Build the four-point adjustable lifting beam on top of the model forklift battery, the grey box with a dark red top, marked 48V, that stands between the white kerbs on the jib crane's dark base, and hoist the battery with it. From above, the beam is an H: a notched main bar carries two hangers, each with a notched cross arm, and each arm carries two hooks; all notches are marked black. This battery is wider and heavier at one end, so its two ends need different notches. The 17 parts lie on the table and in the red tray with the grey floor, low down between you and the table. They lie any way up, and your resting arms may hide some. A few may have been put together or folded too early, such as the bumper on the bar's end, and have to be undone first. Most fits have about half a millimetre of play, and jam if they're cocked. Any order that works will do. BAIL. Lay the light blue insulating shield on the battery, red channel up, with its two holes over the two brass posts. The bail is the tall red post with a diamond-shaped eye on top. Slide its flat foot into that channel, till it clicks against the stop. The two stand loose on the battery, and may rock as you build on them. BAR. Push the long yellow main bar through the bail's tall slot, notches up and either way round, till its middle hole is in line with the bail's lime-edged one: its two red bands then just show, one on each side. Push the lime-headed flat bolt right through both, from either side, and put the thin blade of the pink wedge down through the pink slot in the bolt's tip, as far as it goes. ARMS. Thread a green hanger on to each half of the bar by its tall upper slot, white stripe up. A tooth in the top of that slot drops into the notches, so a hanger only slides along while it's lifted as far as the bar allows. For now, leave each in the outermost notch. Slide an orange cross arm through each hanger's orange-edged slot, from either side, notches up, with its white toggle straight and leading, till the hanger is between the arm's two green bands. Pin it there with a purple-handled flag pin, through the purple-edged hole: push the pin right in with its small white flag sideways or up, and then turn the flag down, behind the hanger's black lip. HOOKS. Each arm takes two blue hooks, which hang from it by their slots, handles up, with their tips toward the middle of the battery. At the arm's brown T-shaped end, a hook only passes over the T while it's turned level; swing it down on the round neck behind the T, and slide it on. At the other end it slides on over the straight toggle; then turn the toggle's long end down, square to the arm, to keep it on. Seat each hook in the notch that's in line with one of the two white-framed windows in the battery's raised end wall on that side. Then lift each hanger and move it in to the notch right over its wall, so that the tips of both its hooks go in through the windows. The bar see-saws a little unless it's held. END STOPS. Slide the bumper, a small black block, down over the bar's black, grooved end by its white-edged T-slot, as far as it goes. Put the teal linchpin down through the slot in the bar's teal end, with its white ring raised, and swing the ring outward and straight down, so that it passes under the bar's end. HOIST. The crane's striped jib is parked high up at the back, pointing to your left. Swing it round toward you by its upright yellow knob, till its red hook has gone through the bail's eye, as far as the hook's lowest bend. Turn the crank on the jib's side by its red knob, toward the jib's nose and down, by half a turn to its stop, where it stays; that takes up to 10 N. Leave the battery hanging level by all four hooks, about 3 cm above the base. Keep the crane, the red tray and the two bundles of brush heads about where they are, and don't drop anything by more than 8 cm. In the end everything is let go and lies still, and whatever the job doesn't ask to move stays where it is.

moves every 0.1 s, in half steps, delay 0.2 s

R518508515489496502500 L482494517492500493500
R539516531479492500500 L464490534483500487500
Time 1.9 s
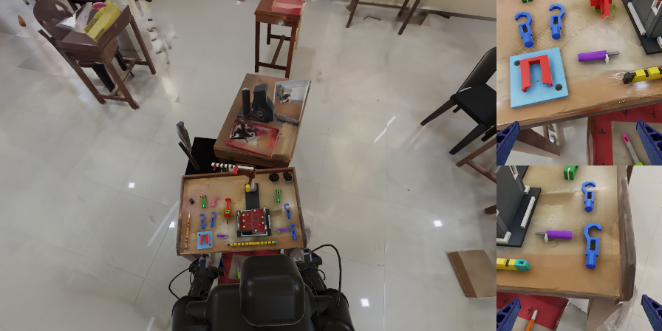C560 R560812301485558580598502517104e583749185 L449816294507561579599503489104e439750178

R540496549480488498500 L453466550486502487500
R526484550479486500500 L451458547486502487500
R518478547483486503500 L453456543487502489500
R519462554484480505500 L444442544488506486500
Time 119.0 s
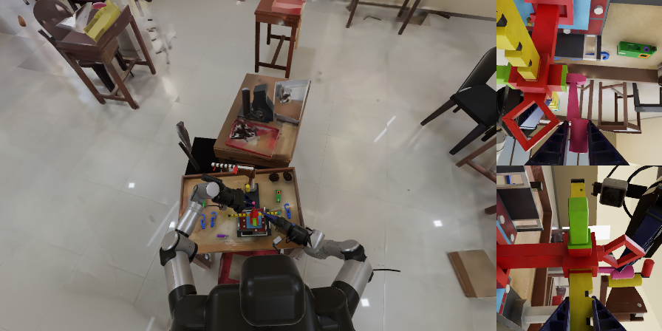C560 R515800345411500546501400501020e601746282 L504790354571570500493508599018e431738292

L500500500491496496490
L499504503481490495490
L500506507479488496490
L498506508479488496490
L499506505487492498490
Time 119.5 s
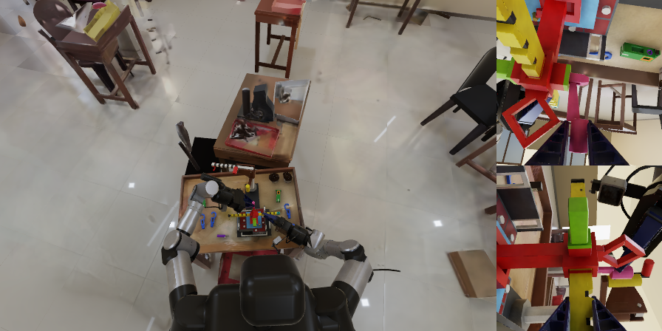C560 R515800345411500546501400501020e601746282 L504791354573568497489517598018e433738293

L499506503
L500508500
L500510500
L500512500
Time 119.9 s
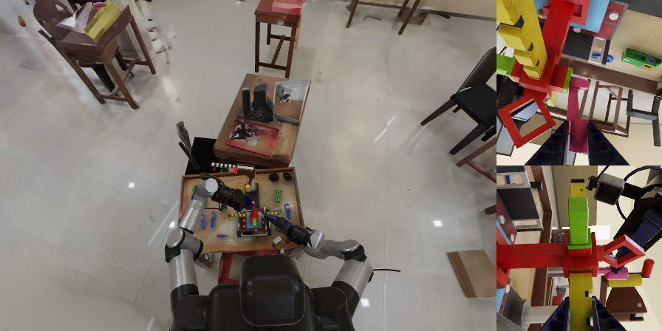C560 R515800345411500546501400501020e601746282 L504792354574567495485524596018e436737295

L500512500
L500500500
hold
hold
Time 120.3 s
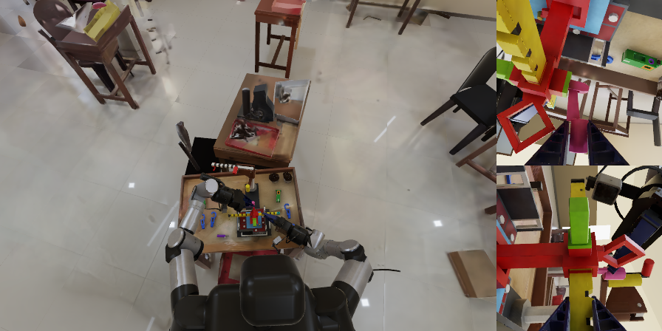C560 R515800345411500546501400502020e601746282 L504793354574567495485524596018e436737295

hold
hold
L498504501503500498490
L498504501506498499490
L498506501
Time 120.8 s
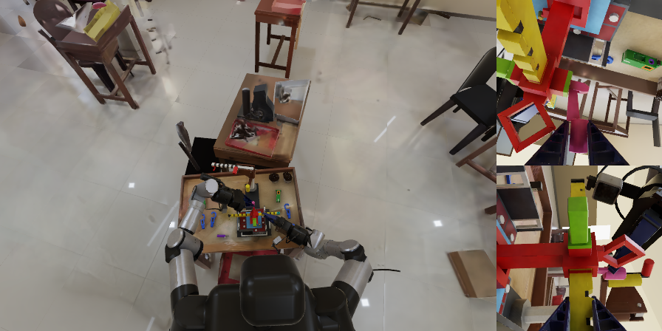C560 R515800345411500546501400501020e601746282 L504793354574567495485524596018e436737294

L500500500500500500490
hold
hold
hold
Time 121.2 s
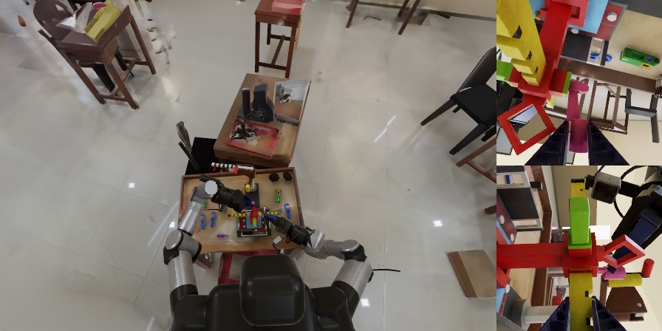C560 R515800345411500546501400501020e601746282 L504793354575566497485522596018e434738293

hold
L501500502503506501490
L501500502504512500490
L499498503503508501490
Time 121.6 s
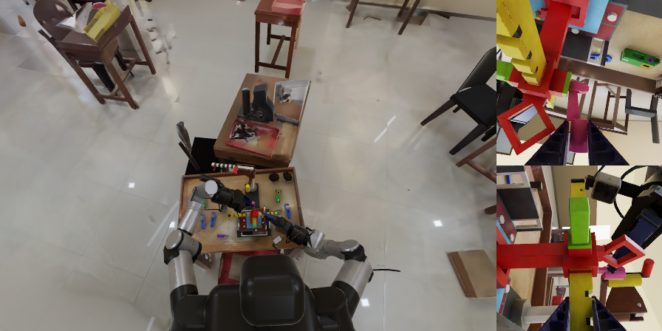C560 R515800345411500546501400501020e601746282 L504793354575567496486522596018e435738294

hold
hold
hold
hold
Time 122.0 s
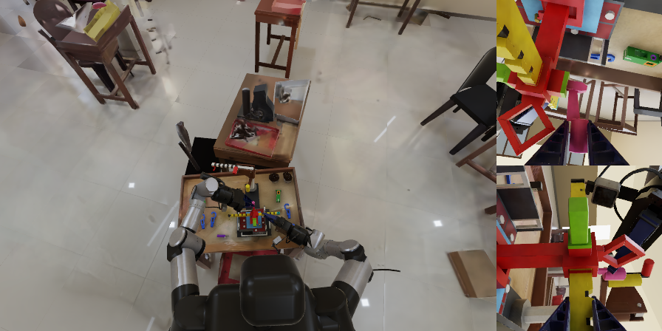C560 R515800345411500546501400501020e601746282 L504793354574567494490520597018e438736295

L500502500499500503490
L500506500
L500506500
L500508500
L500508500
L500508500
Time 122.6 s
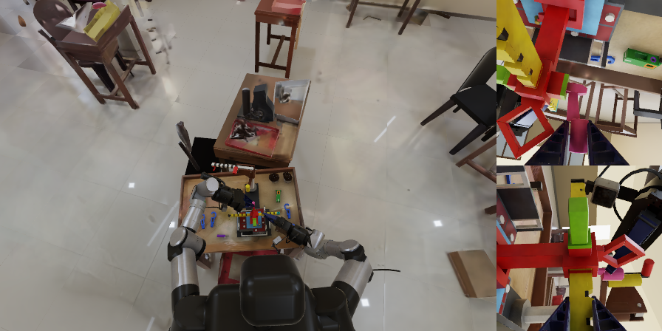C560 R515800345411500546501400501020e601746282 L504793354573567493490521597018e439736296

L500506500
L500500500
hold
hold
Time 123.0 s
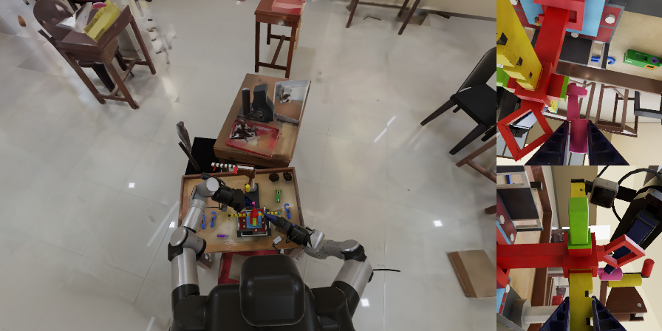C560 R515800345411500546501400501020e601746282 L504794354573567493490521597018e439736296

hold
hold
L500502500500500500514
L500502500500500500506
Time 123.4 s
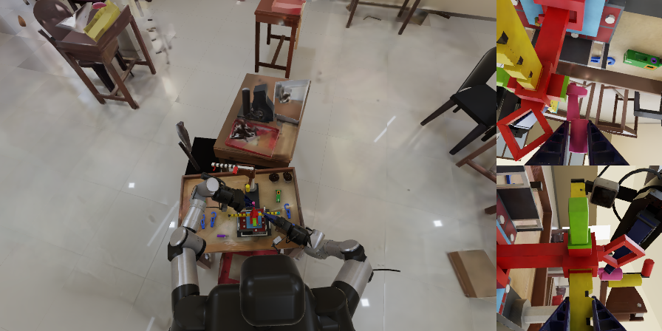C560 R515800345411500546501400501020e601746282 L504794354573568493490521597018e439736296

hold
hold
hold
hold
